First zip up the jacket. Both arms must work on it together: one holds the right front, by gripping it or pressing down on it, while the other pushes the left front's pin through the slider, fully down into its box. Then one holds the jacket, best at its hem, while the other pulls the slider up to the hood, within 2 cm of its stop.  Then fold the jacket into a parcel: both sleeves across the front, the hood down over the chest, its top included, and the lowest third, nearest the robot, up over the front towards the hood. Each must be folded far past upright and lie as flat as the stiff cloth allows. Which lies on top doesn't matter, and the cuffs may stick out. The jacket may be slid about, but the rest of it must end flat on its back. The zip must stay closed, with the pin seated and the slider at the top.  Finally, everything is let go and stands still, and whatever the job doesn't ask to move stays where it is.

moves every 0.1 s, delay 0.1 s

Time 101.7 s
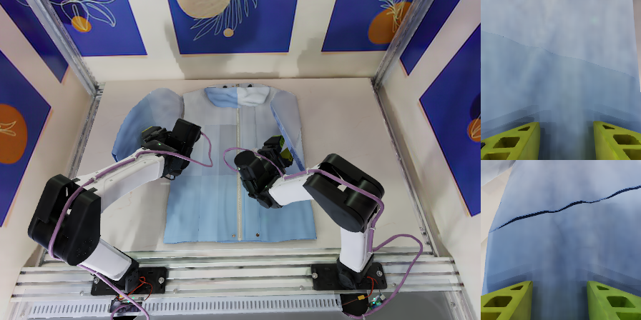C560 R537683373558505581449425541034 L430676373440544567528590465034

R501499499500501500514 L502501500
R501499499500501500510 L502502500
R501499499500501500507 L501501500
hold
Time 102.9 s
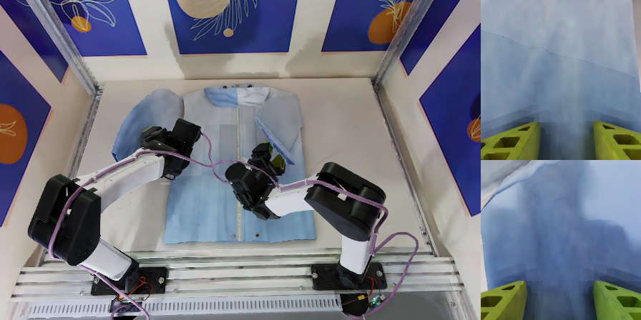C560 R527681366547505588444424534044 L430676373441545567527589464034

R470498471500484499500
R470496471500484500500
R474495469499485506500
R475495468497487512500
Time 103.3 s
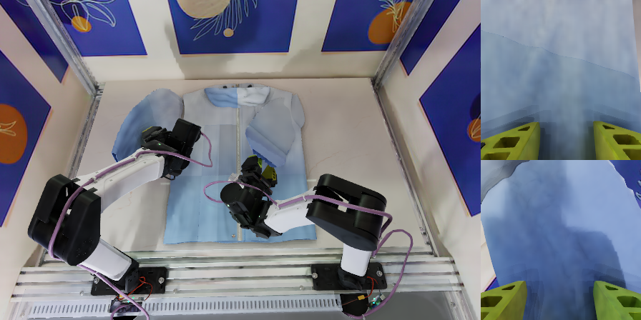C560 R518681356532505594439425525044 L430677373441545567527589464034

R480498466495488517500
R482502465492489520500
R490509463490490520500 L506498500501500506490
R497513461488491520500 L512496499501500512490
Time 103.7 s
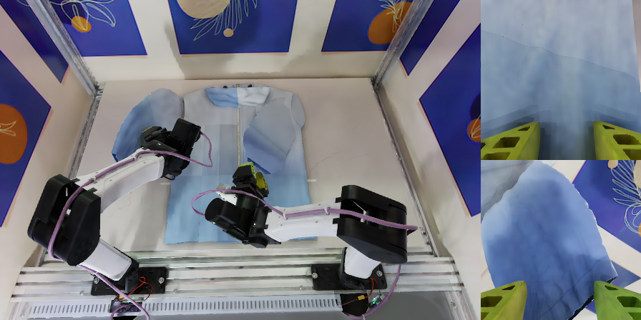C560 R509676346518510598452414518044 L430677373441545567528589464034

R503512462488491521500 L522495500501502520490
R506508463488492522500 L529495501501503527490
R509505466489493523500 L531495503501505530490
R512508468489493522500 L531496503500506531490
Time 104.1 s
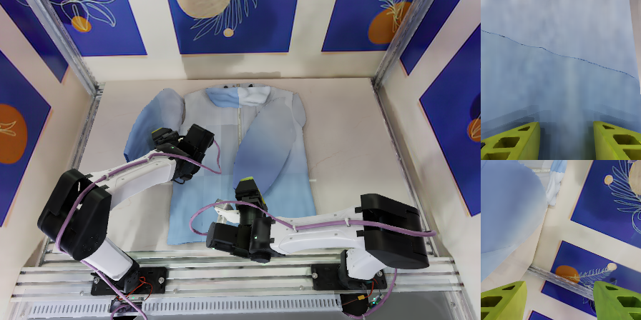C560 R508675334504521598472406521044 L437676372438536570514593465034

R518512471489494519500 L531498503499507531490
R520512474488496517500 L531500504499507532490
R523511478488501514504 L531504504498508531490
R526511482488504511500 L529506503498508531490
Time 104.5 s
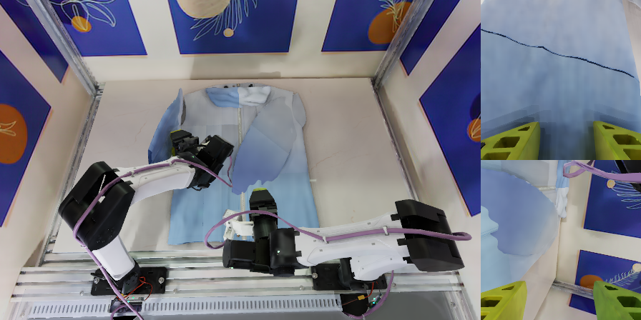C560 R512674325492528596494404528045 L448677372439521576486592463034

R532513486488507508500 L528508503497507530490
R535510488487508508500 L527509503497506530490
R539508491487509508500 L517503503499502522490
R542508493488509508500 L507497501501498514490
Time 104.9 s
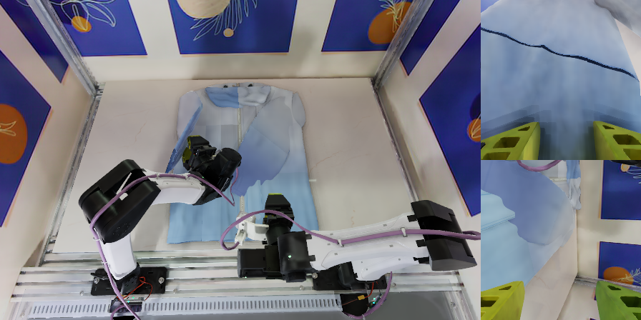C560 R519675321493537593509408537048 L458683373446510584457582463034

R545510496488509506500 L499492499503495507490
R548513498488509504500 L497491498504494502490
R547513500488508503500 L496495497504494501490
R543513501489508501500 L495497497504494501490
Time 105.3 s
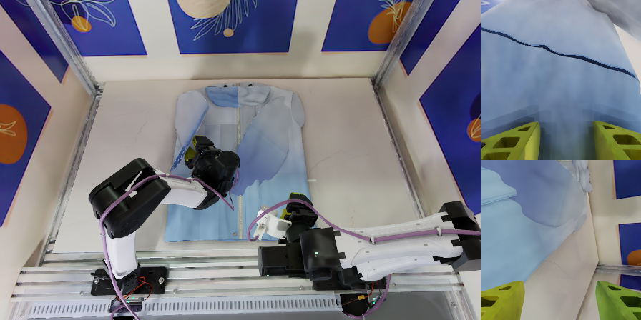C560 R531675320493545589525414545048 L460682374447507585450578462034

R537513502490506500500 L496497497504494500490
R524513500492504496500 L496499497503495500490
R520513499493502495500 L497499497502497500490
R517513499494501494500
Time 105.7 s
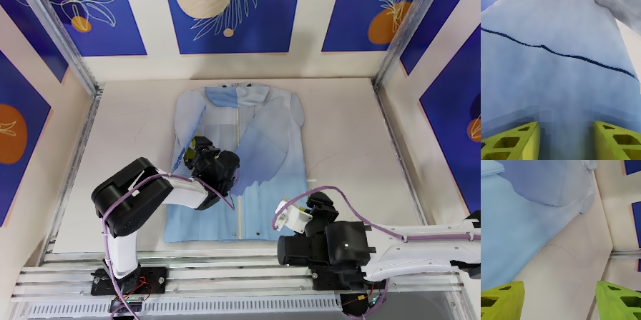C560 R541675320496550586536420548048 L459682373444504583451578462034

R518512500494501495500
R517510500495501495500
R514510499495500494500 L502501500
R512511499495499493500 L502502501
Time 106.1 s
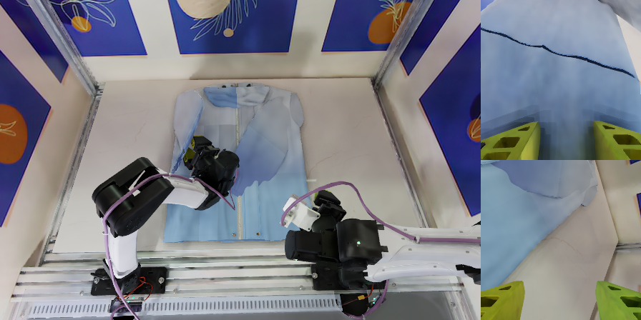C560 R545675321496553585541423549048 L458681373443503582452579463034

R512512499495499493500 L502502501
R512511499495500493500
R509511499495499493500
R506510499495498492500
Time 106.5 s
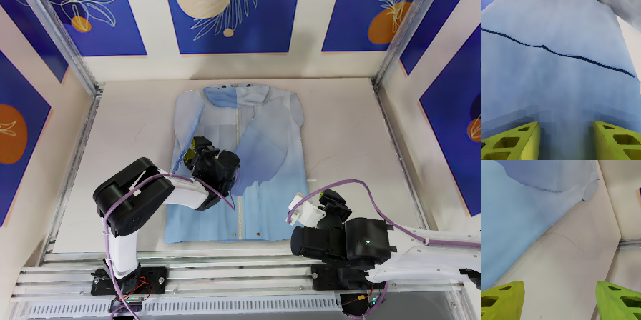C560 R548676321497554584542424550048 L458681373443503582451579463034

R504510498496498492500
R501510498496498492500
R501510498497498493500
R501509498497498493500
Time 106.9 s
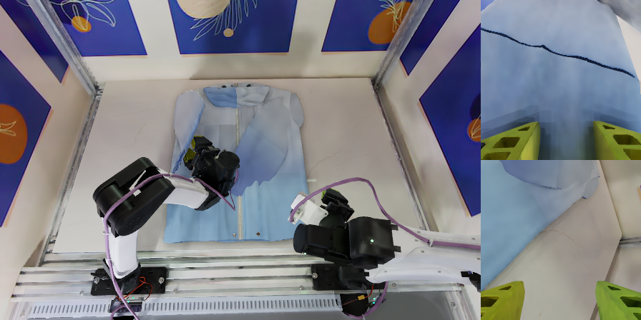C560 R549676321497555583542425551048 L458681373443503582451579463034

R501508498497498494500
R500506499498499495500
R501504499499499497500
R501502500
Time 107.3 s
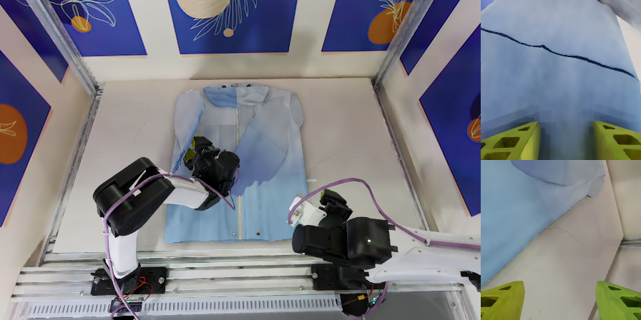C560 R549678321498557582538424553048 L458681373443503582451579463034

hold
hold
hold
L500500500500500500514
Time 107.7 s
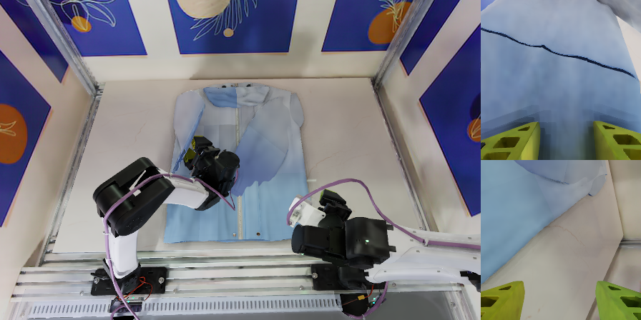C560 R549678321499557582536424554048 L458682373443503582451579463034

L500500500500500500510
L500500500500500500509
hold
hold
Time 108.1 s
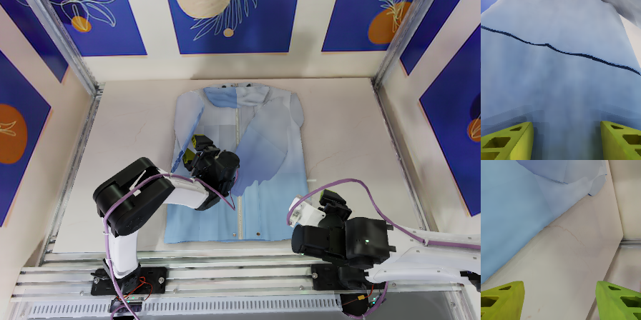C560 R549678321499557582536424554048 L458682373443504582451579463044

hold
L512498491500505500500
L524497482500510500500
L524497482500510499500
L525494479501511499500
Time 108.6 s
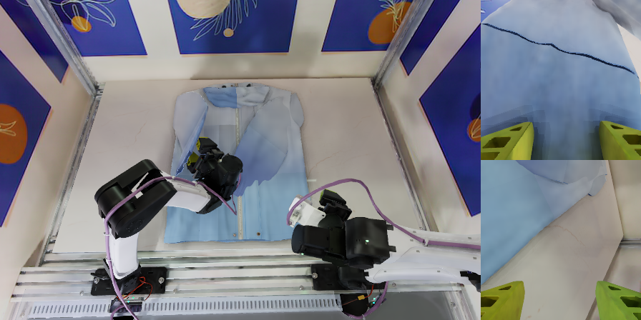C560 R549678321499557582536424554048 L463682370448504585448577465044

L523490478502511498500
L516489481502508497500
L520485477502510496500
L521482475503511495500
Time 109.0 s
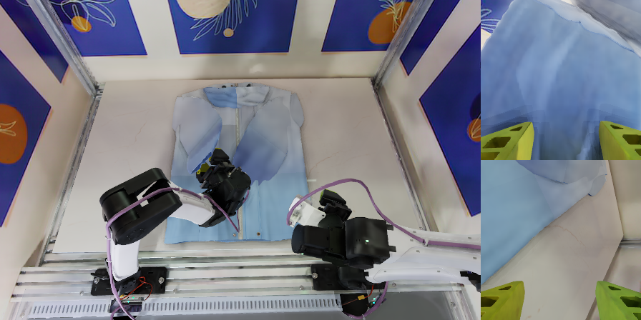C560 R549678321499557582536424554048 L471684364458504591442576470044

L514485479502509496500
L514488476501510497500
L514487474501511497500
L515486466500511490500
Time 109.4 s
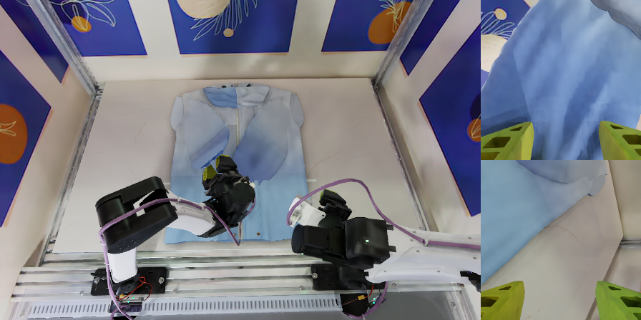C560 R549678321499557582536424554048 L479682356470504595440577477044

L516486462497511483500
L510488461495508477500
L504491461493507474500
L496497459491506475500
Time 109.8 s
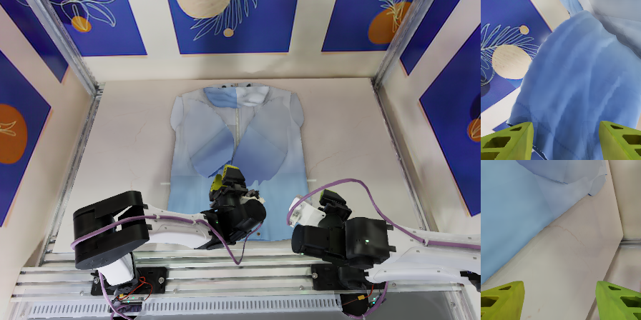C560 R549678321499557582536424554048 L486678346483509598447583484044

L489500458490506476500
R497502498497506505500 L484497461490505475500
R494504495495512510500 L482493465491504473500
R491505493492517515500 L480491469491504473500
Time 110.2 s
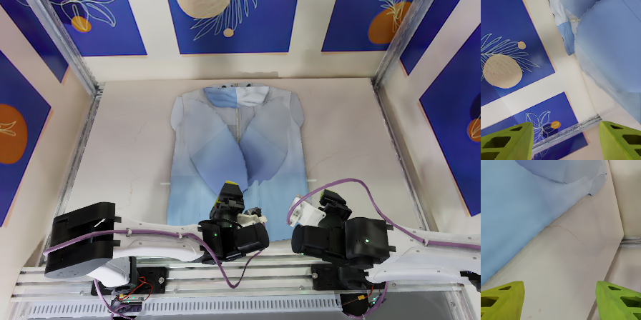C560 R549678321500558582539425553048 L489677331500522598470593479044

R488505491490519518500 L476494472491504474500
R486505489490520521505 L472496478490501483504
R485506488490521522505 L472496482490497490500
R484508487489521521500 L470496487489494495500
